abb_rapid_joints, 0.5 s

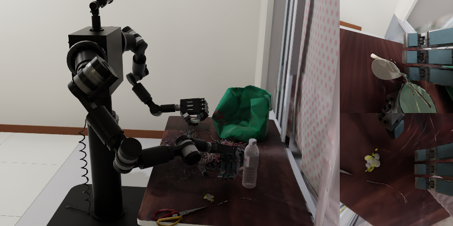R joints 131 -42 -136 -74 77 26 -47, 504 -233 55, -9 -43 -90, -97 -16 17, 55, tips -111 -59 135, -117 -121 135, -93 -142 135, -69 -160 128. L joints -51 -47 -84 88 -70 54 -113, 420 502 24, 11 54 -84, 74 51 43, 11, tips -109 73 125, -90 88 118, -65 105 119, -43 122 111. Camera 463 -1776 913, -9 93 -34, 99 10 0
T_ROB_R: MoveAbsJ [131.1,-42.5,-136.4,-73.8,77.2,26.2,-46.6], vmax, fine, tool0;
T_ROB_R: g_MoveTo 55.1;
T_ROB_R: Set_thumb [-110.9,-59.4,134.8];
T_ROB_R: Set_index [-116.5,-121.3,134.9];
T_ROB_R: Set_middle [-93.3,-142.0,134.7];
T_ROB_R: Set_ring [-68.6,-159.6,127.6];
T_ROB_L: MoveAbsJ [-51.3,-46.6,-84.0,88.2,-69.6,54.3,-112.5], vmax, fine, tool0;
T_ROB_L: g_MoveTo 11.0;
T_ROB_L: Set_thumb [-109.0,72.7,125.1];
T_ROB_L: Set_index [-89.8,88.2,118.0];
T_ROB_L: Set_middle [-65.4,105.1,119.1];
T_ROB_L: Set_ring [-42.6,122.2,110.8];

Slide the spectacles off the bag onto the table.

T_ROB_R: MoveAbsJ [130.8,-42.5,-136.6,-74.1,77.2,26.6,-46.5], vmax, fine, tool0;
T_ROB_R: g_MoveTo 54.2;
T_ROB_R: Set_thumb [-110.7,-59.2,135.0];
T_ROB_R: Set_index [-116.7,-121.5,134.9];
T_ROB_R: Set_middle [-93.6,-142.4,134.7];
T_ROB_R: Set_ring [-69.1,-160.2,127.6];
T_ROB_L: MoveAbsJ [-49.3,-43.6,-85.8,91.7,-76.2,49.5,-113.1], vmax, fine, tool0;
T_ROB_L: g_MoveTo 10.1;
T_ROB_L: Set_thumb [-109.1,72.6,125.3];
T_ROB_L: Set_middle [-65.8,105.7,119.4];
T_ROB_L: Set_ring [-42.8,122.6,111.0];
